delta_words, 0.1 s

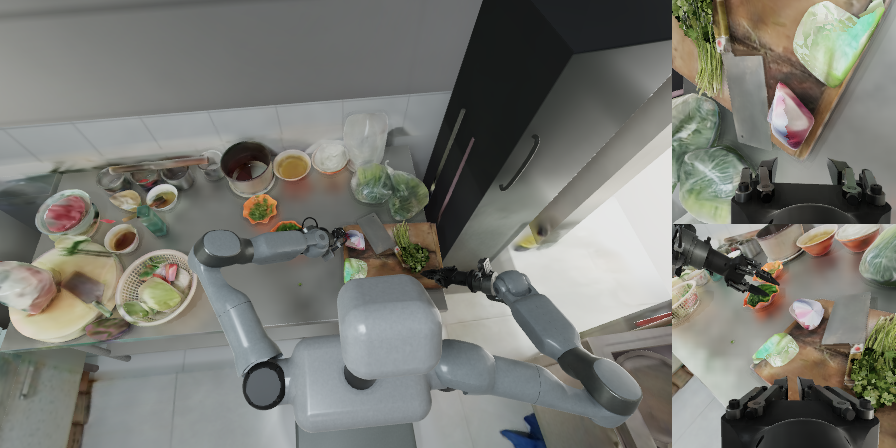R 291 1220 465, -74 57 35, 62 39 68, 14. L -22 1282 649, 30 83 48, -80 49 -35, 58. Camera 1430, -2 87 48, 100 2 0

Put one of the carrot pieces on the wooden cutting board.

R right 0 tipaway 0 open 1 L left 30 up 20 near 7 tipnear 2 ccw 6 tipright 2 close 6
